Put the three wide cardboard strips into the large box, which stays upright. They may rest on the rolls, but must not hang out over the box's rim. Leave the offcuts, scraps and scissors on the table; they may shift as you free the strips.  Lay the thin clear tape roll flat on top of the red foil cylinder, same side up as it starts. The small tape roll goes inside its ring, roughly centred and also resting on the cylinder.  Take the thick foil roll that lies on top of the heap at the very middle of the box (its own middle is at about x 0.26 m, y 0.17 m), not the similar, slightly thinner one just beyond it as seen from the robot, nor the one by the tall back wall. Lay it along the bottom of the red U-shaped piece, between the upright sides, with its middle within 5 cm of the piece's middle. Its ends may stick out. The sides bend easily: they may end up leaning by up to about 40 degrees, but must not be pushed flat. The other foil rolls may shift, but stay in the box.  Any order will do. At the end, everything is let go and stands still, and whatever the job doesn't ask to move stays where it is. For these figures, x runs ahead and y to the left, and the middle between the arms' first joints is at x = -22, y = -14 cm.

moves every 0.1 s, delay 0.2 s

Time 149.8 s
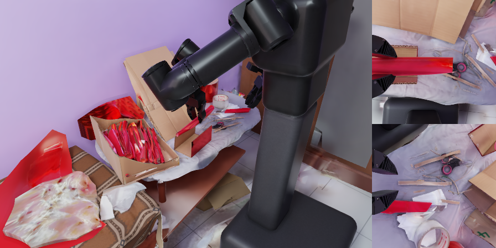C533 R578682571454588492484500599027e667570590 L513670518516597521580500440025e489591433

hold
L500511500
L500522500500498500500
L502532498
L503535498
L502534498
L502531498
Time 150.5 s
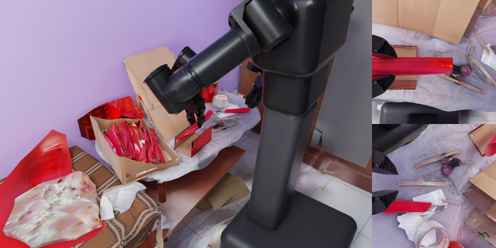C533 R578682571454588492484500599027e667570590 L512681519515596522581500442025e491594433

L502523499
L502517498
L502514499
L502514499
L502509499500500500514
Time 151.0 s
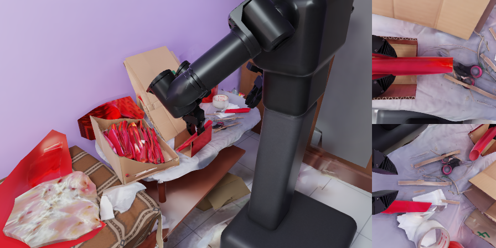C533 R578682571454588492484500599027e667570590 L512692519515597521581500442025e493598434

L502504500500500500513
L501501501500500500510
hold
hold
hold
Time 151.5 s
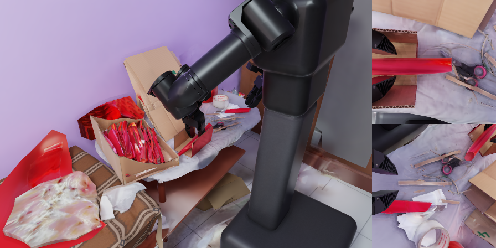C533 R578682571454588492484500599027e666571590 L513694519515597521581500442036e494598434

R493507499500499500500 L501487500
R486515498500498500500 L501474499
R479520496500498501500 L499452502
R477524495500497500500 L497438503
R483520495 L482440494503492500500
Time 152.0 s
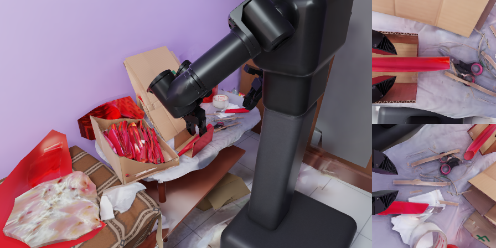C533 R572687570453588492481499598027e664577588 L513685517516597519581498442037e493596431

R488514498 L468449481504483500500
R494512499 L454466466504475500500
R495511497 L451477462504473499500
R497511497 L447484455503471499500
R496510498 L447484455504470500500
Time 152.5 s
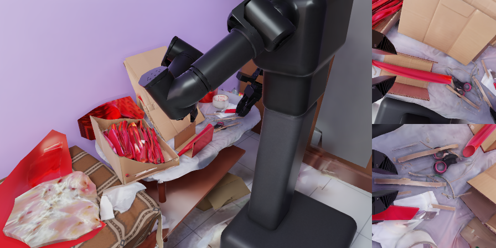C533 R566694569454588491480500598027e660587586 L497663506509595528595500470037e494589415

R498506498500499500473 L452486449506471500500
R499503498500499500473 L455489444508472500500
R500501498500500500482 L462495436513475503500
R500501499500500500492 L468498430517477505500
R500501498500500500492 L476500426517479505500e600495450
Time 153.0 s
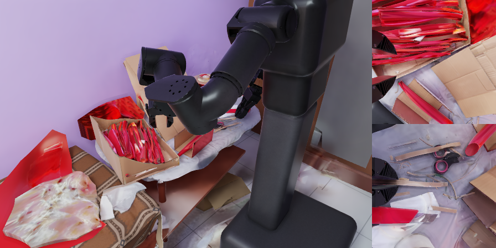C533 R565697569454588491479499598009e658589585 L474656484492590543599501516037e512583390

R500501498500500500492 L476500419515479505500e599495463
R500501498 L485503435509485503500e568495481
L492503462506491502500
L496499486503496501500
L498500494
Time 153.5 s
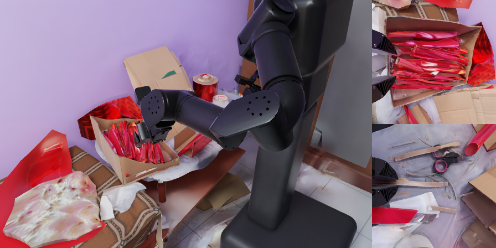C533 R565697569454588491479499598009e658589585 L465656458473576559591500541037e543582375

L498498500
L499498501
L499498501
L499498501
L499498501
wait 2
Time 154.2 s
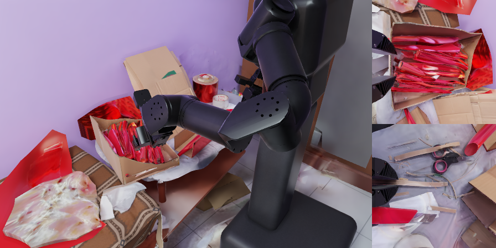C533 R565697569454588491479499598009e658589585 L465656456473577558590500543037e546582374

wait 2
R501490499
R501480499
R490465495496503502492
R479456490492506503492
R466451484489508504492
